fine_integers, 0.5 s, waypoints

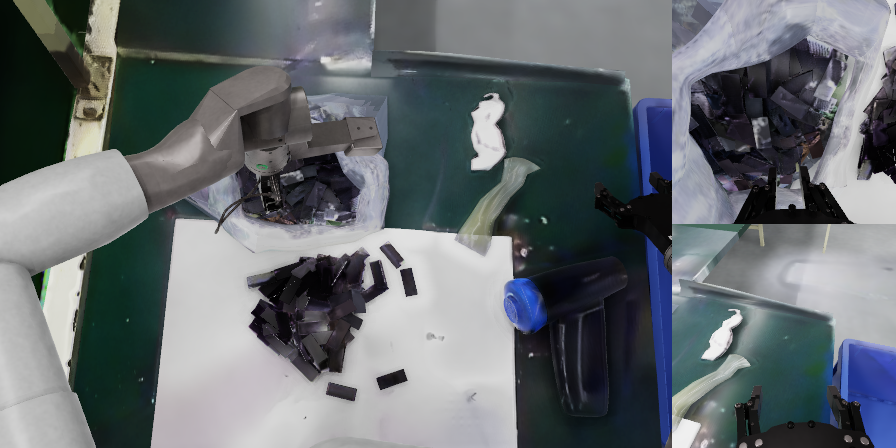R 466 -341 107, 78 21 -59, 25 -97 -2, 70. L 453 149 50, -2 8 -100, -96 -29 0, 24. Camera 104 36 1051, 30 1 -96, 4 -100 0
46565,-34144,10722,-26679,-3271,-13530,7020,45282,14866,4997,-24777,18406,1021,2399

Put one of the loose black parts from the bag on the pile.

46565,-34144,10722,-26679,-3271,-13530,7020,45090,15127,1932,-25385,17542,1101,2277
